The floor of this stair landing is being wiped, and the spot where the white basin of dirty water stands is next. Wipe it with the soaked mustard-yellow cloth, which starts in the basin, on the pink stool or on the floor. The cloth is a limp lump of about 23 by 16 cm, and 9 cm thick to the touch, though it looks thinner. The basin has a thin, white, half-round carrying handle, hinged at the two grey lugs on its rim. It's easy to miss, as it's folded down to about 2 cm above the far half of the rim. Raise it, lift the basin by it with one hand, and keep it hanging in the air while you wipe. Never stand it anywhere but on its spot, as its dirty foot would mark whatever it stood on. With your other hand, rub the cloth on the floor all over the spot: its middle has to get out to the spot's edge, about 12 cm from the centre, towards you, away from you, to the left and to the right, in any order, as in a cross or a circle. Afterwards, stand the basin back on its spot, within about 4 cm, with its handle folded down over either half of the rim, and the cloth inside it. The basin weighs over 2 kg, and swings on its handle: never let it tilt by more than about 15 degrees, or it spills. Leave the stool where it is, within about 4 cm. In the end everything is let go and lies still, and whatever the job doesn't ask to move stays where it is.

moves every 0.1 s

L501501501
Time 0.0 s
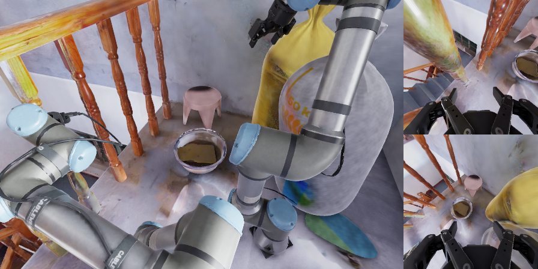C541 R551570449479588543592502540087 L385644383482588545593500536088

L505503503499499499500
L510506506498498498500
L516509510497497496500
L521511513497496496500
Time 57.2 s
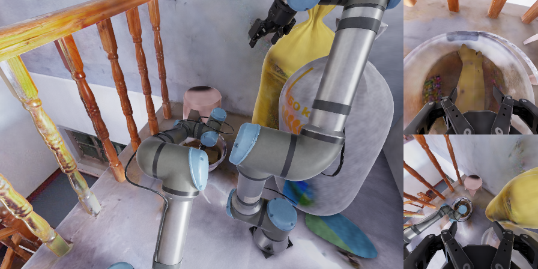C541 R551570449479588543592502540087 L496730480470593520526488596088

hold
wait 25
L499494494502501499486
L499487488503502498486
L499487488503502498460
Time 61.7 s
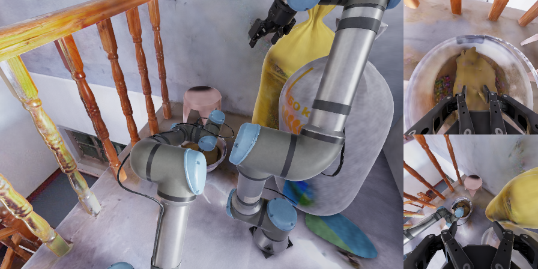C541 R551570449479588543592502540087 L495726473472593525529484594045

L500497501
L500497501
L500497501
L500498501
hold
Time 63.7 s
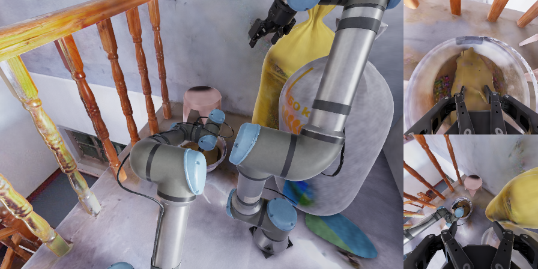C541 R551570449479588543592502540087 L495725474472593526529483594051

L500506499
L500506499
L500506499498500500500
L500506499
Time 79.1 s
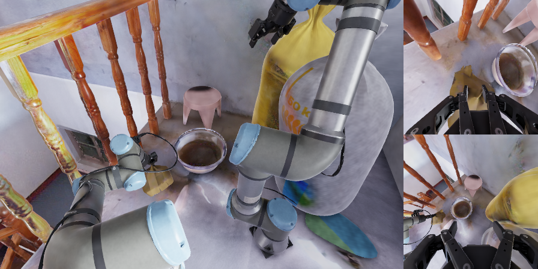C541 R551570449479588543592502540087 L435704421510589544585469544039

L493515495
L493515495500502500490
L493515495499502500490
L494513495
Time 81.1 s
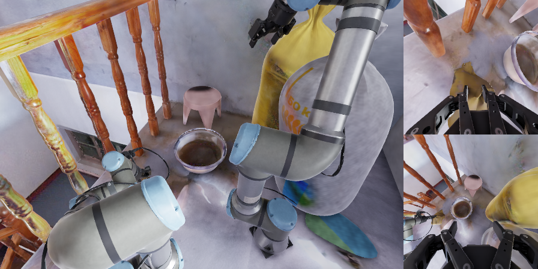C541 R551570449479588543592502540087 L427720416513589543588469537039

L499505498
L499505499
L499504499
L499504499500501500490
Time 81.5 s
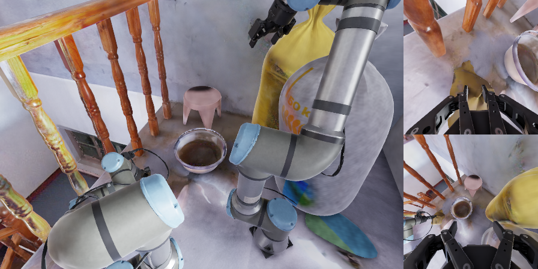C541 R551570449479588543592502540087 L427721416513589543588469537038

L500504498
L500504498
L499504498
L499505499
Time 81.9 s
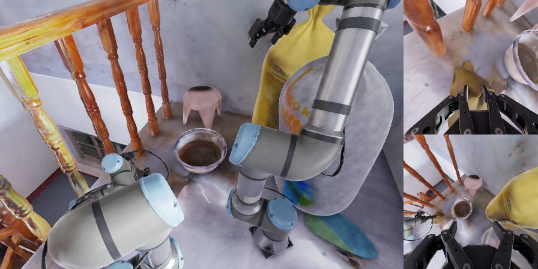C541 R551570449479588543592502540087 L426722416513589544588469536038

L499505499
L500506498
L500506497
L500507496498501499490
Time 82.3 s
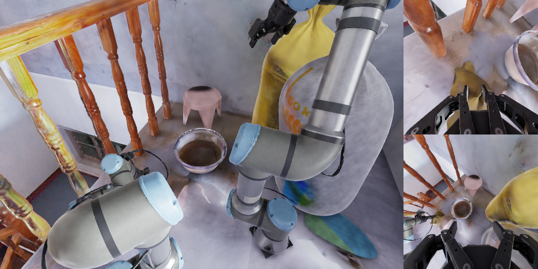C541 R551570449479588543592502540087 L426722416513589544588469536038

L500507496
L501506497
L500503499500500500464
L501502499500500500464
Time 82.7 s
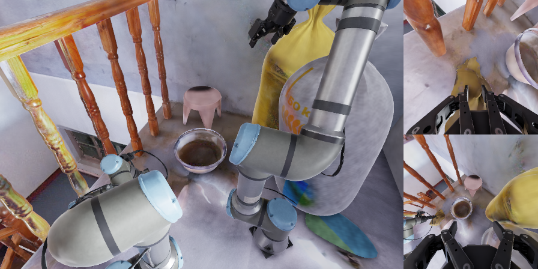C541 R551570449479588543592502540087 L426724416514589543588469535036

L501502499500500500464
L501502499
L501502499
L501502498
L501502498
L501502498
L501502499
L501502499
L501502499
L501502499
L502502500498500503490
L504502500496500506490
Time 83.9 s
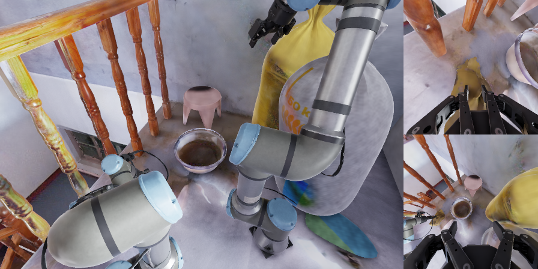C541 R551570449479588543592502540087 L426723416511590543589472536036

L505501501496500508490
L504502500496500507490
L503502499498500504490
L503503499497500503490
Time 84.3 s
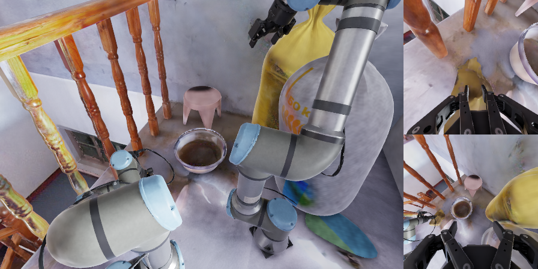C541 R551570449479588543592502540087 L427723416504592540591480537035

L503503499497500504490
L504503499497500505490
L503503499497500505490
L503503499497500504490
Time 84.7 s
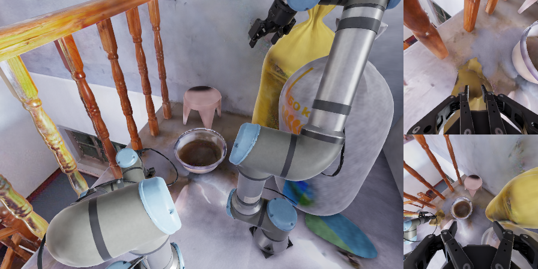C541 R551570449479588543592502540087 L428723417498593538592487537035

L503503499497500504490
L504503498497500504490
L503503498497500503490
L503504499497500503490
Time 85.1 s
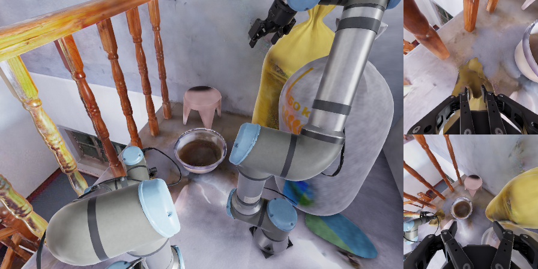C541 R551570449479588543592502540087 L428723417493593536592492537034

L503504499497500503490
L504504499497500504490
L504504498497500504490
L504504498497500504490
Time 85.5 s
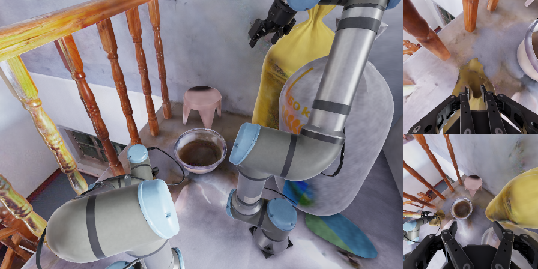C541 R551570449479588543592502540087 L429722418488593534593498538033

L503504498498500502490
L502504498498500501515
L502504497499500500515
L502504497498500500515
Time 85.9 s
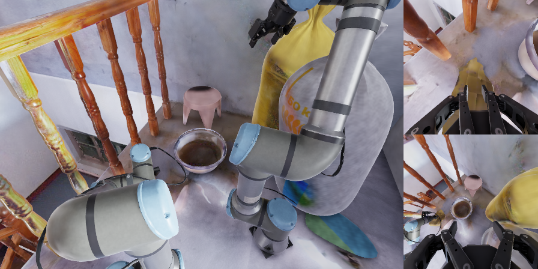C541 R551570449479588543592502540087 L430723417487594533593500538043

L501504498499500499509
L500502499
hold
L501502499
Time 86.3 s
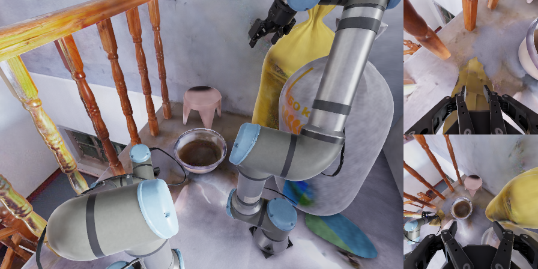C541 R551570449479588543592502540087 L430723417487594532593499538048

hold
hold
hold
hold
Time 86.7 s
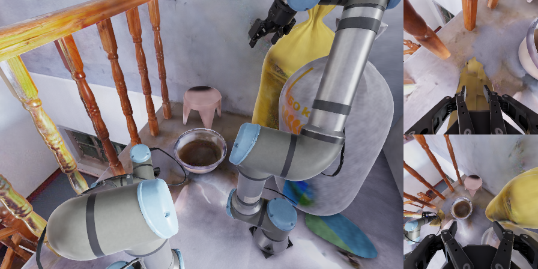C541 R551570449479588543592502540087 L430723417487594532593500538048

hold
hold
hold
hold
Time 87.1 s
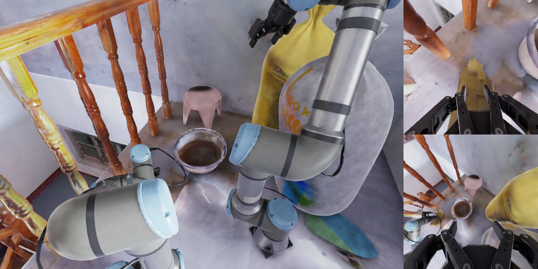C541 R551570449479588543592502540087 L430723417487594532593500538048

hold
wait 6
L500500500500501499514
L501501499501502497514
L502502499502502495513
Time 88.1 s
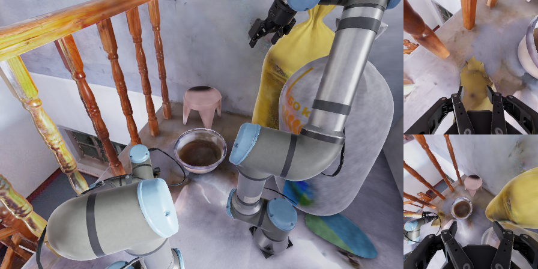C541 R551570449479588543592502540087 L430724417490594533593497537061

L502501500503502495500
L502501501502501495500
L501500501502501496500
L501501500502501496500
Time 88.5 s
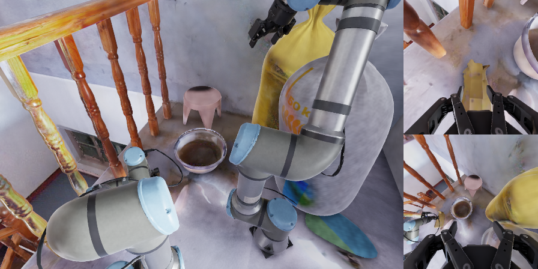C541 R551570449479588543592502540087 L431725417496594535593491535062

L501501500503502496500
L501500500502501497500
L501499501501501497513
L501500501501501497513
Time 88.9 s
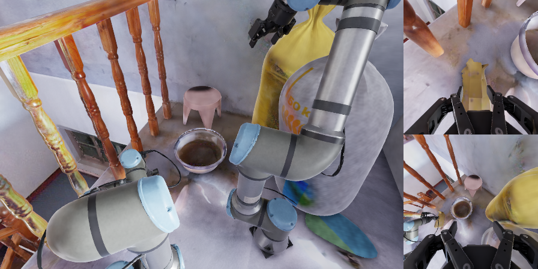C541 R551570449479588543592502540087 L431726416501593536593486533068

L501500501502502497512
L501501500502501497500
L501501500502501497500
L501501501502501496500
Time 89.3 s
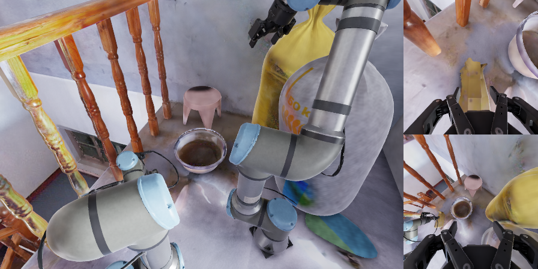C541 R551570449479588543592502540087 L432726416506592538593481532075

L501501501502502497500
L501501500501502497500
L501501500501501497500
L501502500501501496500
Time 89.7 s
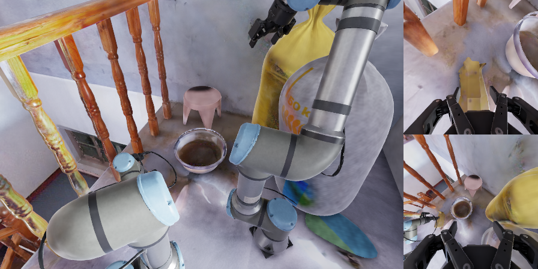C541 R551570449479588543592502540087 L432727416510591539593477530075

L502501500
L502501501
L502501501
L502501501
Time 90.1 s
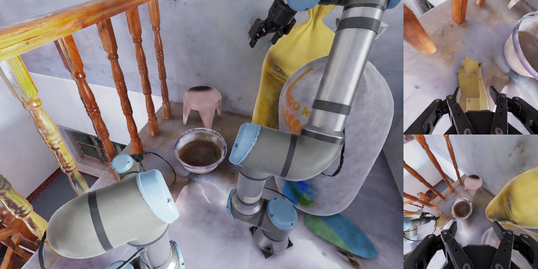C541 R551570449479588543592502540087 L433728416512591540592475529075

L502501501
L502500501
L502501501
L502500501
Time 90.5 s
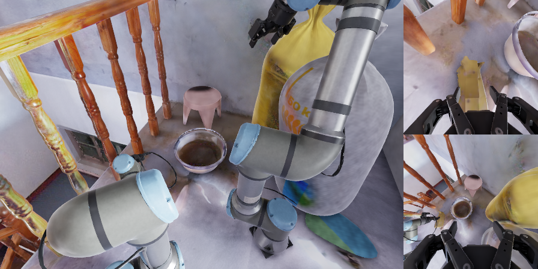C541 R551570449479588543592502540087 L434728416512591540592475529075

L502500501
L502500502
L502500502
L502500502
